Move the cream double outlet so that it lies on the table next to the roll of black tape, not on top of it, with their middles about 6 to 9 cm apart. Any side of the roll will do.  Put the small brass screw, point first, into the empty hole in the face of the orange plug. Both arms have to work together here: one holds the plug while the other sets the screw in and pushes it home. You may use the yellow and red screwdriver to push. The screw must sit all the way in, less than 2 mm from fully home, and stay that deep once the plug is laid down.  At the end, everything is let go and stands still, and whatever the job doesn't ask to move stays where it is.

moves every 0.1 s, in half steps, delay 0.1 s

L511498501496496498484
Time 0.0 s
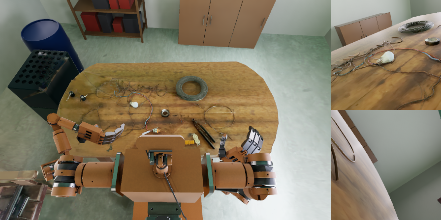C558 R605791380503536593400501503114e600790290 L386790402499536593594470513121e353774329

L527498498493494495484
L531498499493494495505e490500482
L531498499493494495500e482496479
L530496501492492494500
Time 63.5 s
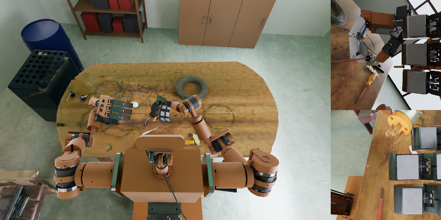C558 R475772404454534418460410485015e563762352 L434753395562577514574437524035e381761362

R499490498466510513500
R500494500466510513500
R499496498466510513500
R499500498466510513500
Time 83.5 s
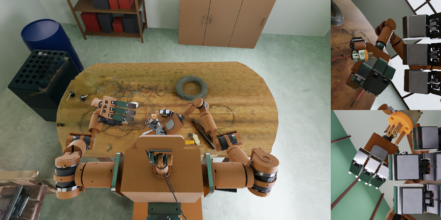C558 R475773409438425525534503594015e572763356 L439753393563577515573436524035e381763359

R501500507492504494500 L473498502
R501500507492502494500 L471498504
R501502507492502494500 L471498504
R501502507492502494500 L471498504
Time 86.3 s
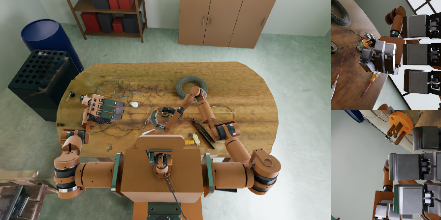C558 R478776421431482570565529571015e567747365 L422753396562577514573436524035e376756365

R501502504487508491500
R501500504485510489500
R500500503492506494500
R498500501491508492500
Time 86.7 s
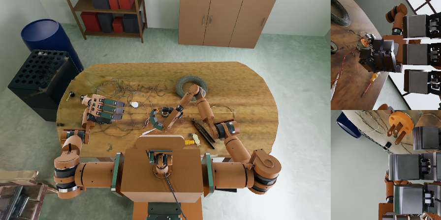C558 R478776422435493575571530564015e565744366 L422753396562577514573436524035e376756365

R500502503483514486500
R498500501487508491500
R501500502487508491500
R503502503481514484500
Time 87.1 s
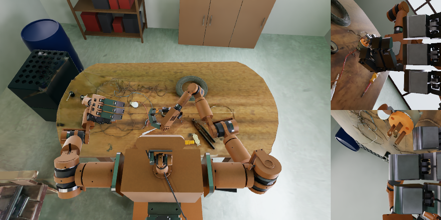C558 R478777423442508581579531554015e563741367 L422753396562577514573436524035e376756365

R500500503488510489500e477474498
R498502501488508489500
R501504502481512484500
R499502498484510487500
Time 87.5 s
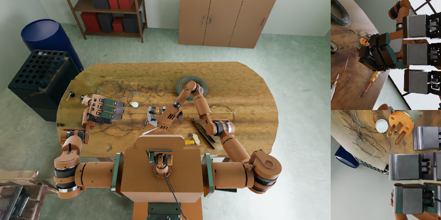C558 R478777423448520583584529546015e559736367 L422753396562577514573436524035e376756365

R500508494491504492500e483470496
R500506494495500494500
hold
hold
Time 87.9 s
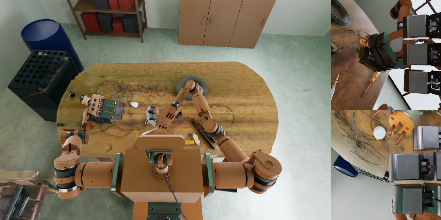C558 R478778423452526584587528542015e556730366 L422753396562577514573436524035e376756365

hold
R499498498511492509500
R499498496523484517500
R500500494523482517500
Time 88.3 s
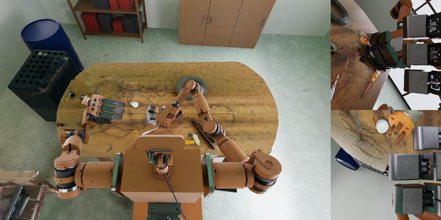C558 R478776423445514582582529549015e555733365 L422753396562577514573436524035e376756365

R499502493523482517500
R500500494524484519500
R500498494524484519500
R499500493524482519500
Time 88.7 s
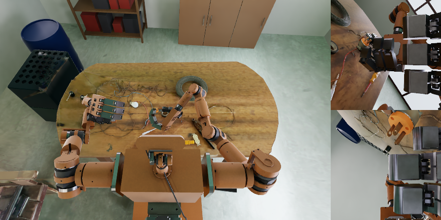C558 R477776422435494576571530563015e555739362 L422753396562577514573436524035e376756365

R498500491524482519500
R500500494517490514500 L511502498
R502500496509494508500e512522495 L523502496
R500500494508494506500e514520498 L526502493
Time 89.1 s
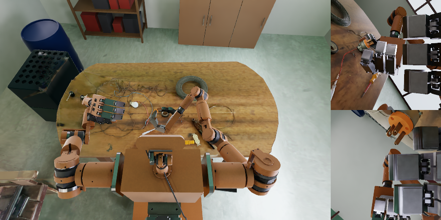C558 R477776420429474566560527575015e556744361 L424753396562577514573436524035e376757364

R500500494509494508500 L528502492
R499500496511494509500 L528502492
R499500498507498505500 L519502494
R500500497507498505500 L520502496
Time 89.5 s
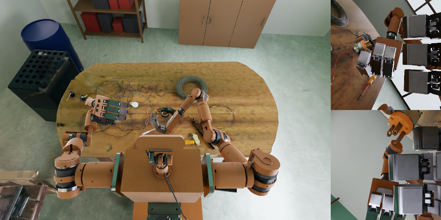C558 R477775419428466561555525579015e558746360 L429753395562577514573436524035e378760362

R499498493509494508500 L524500495
R499498493509494508500 L526500493
R498498494509496508500e512518495 L528502492
R499500496511496506500e515520495 L529502494
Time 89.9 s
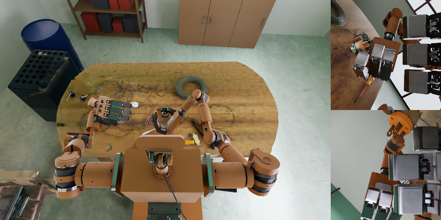C558 R477775418428459556551523583015e558748359 L433753394562577514573436524035e380762360

R500500494507496505500 L519502497
R500498494507496505500 L517502496
R499498493509496508500 L523502493
R499498493509496508500 L529502494
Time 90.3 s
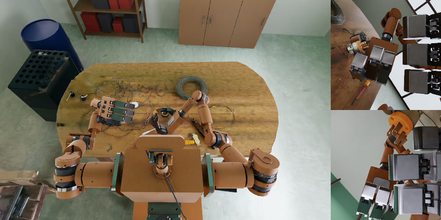C558 R476774416428452551547520586015e559751358 L438754393562577514573436524035e382764359

R498498491509496508500 L529502494
R498498491509496508500 L526502493
R499500496507498505500e514514498 L517500496
R499500496507498505500e516514500 L519502497
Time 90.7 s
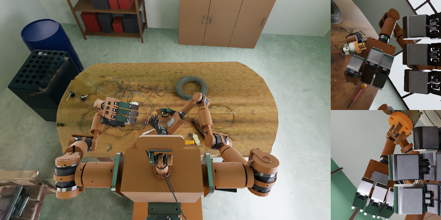C558 R476774415430445545544516588015e560754356 L444754391562577514573436524035e384766357

R499498490509496508500 L524504495
R499498490509496508500 L528504492
R498498491509496508500 L529502494
R498498491512496508500 L529504494
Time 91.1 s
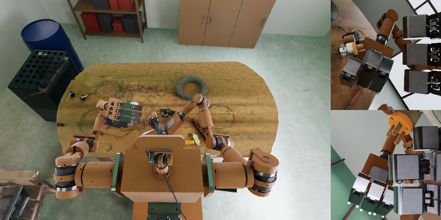C558 R476773413432437538540512591015e561756355 L450755390562577514573436525035e387767356

R500500494507496505500 L517504496
R499500493507496505500 L517504498
R498498491509496508500 L524508498
R498498491509496508500e515516495 L527510498
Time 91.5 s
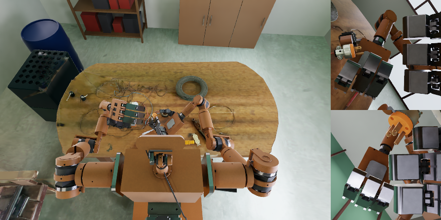C558 R476773411435431532537507593015e562758354 L454756389562577515573436524035e389768355

R498498491509496508500e516516494 L526508496
R499496490511496509500 L526508496
R499498493508498506500 L517506498
R499500493507498505500 L513512502498498501500
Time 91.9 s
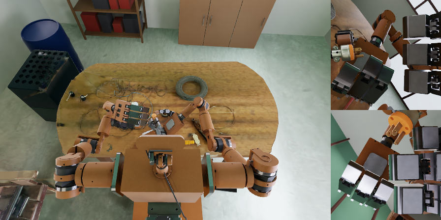C558 R475773410437426526534504594015e564760353 L459757389562577515573436524035e391768355

R498498491508496506500 L514520504
R498498491509496508500 L514520504
R499498493509498508500 L514518504
R499500493507498505500e514510498 L512516505
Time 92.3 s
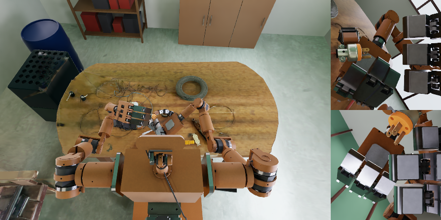C558 R475772408441421518532499595015e564761352 L462761390562577515573437526035e393768355

R499498493507498505500e515508503 L511514504
R500498494507498505500 L507510502497500500500
R499500496504498505500 L504510502
R499500496504498505500 L504510505
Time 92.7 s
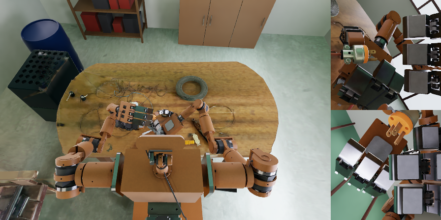C558 R475772407444418514530495595015e566763351 L464764391562577514573437527035e394767356

R499498496505498503500 L504510505
L503510503500498500500
R499500496503498503500 L504510502
R499500496 L503508503
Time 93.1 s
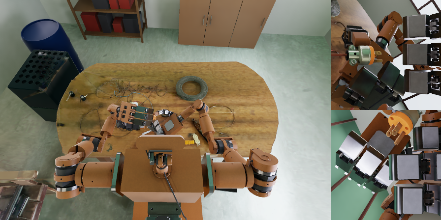C558 R474771406446417510529493595015e566763351 L464766391562577514573437527035e395767357

R500500497503498503500 L503508503
R500498497e514504504 L503506503
R499498498504500502500e515506503 L501506502
L501506502
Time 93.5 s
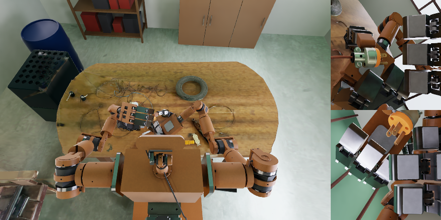C558 R474772405447416509528492596015e567764351 L465767392562577514573437527035e395766357

R499500498 L503504500
R500500497501498502500 L501504502
L503504503
R500500497501500502500 L501504502e490498501
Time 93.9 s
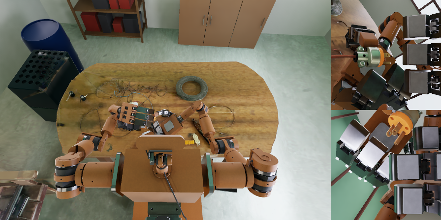C558 R474772404447415508528491596015e568764351 L465769392562577514573437527035e396766358

R499498498503500503500 L501504502e489498499
R499500498503498503500 L501504502497498500500
R500500497 L501504502
R500500497503498500500 L501504502
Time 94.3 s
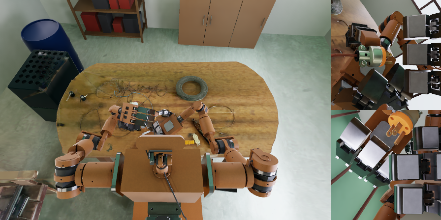C558 R474772404448415506528490596015e568764351 L466770392562577514573437528035e395765359

R500500497504498502500e513504502 L501504502
R500500497e513506502 L501504502
L501504502
hold
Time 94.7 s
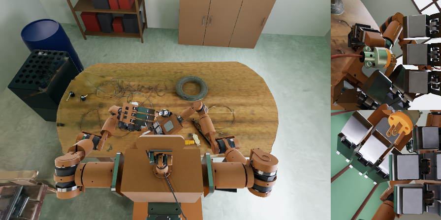C558 R474772404449414505527489596015e569765352 L466770393562577514572437529035e395765359

hold
hold
hold
hold
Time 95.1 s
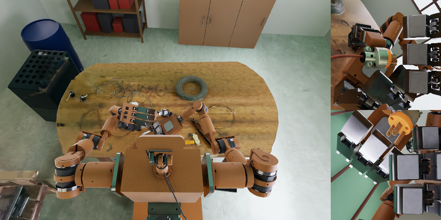C558 R474772404449414504527489596015e569765352 L466770393562577514572437529035e395764359

hold
L501504502
L503506503
L504508505
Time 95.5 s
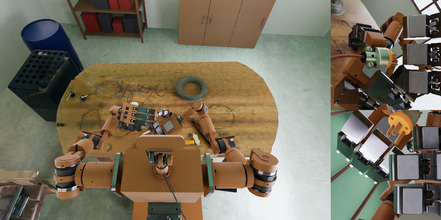C558 R474771404449414504527489596015e569765352 L466771393562577514572437529035e395764359

L504506505
L504504502
L504504502
L503504503
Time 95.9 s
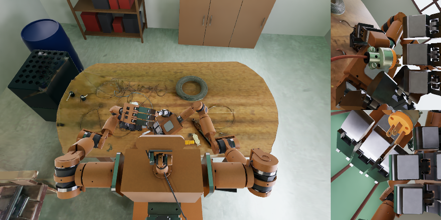C558 R474771404449414504527489596015e569765352 L467772394562577514572437529035e396762361

L500504503
L500504503
L498504501
L497502503
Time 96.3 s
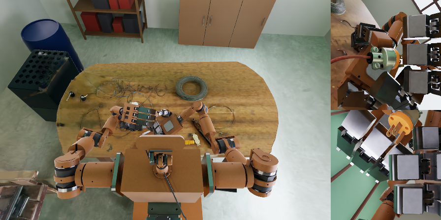C558 R474771404449414504527489596015e569765352 L467773395562577514572437529035e397761362

L497502503
L498502504
Le492490507
L498502501
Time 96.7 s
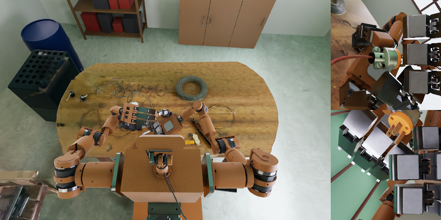C558 R474772404449414504527489596015e569765352 L467774395562577514572437528035e397759364

L497500503
L497502503
L498502504
L498504504
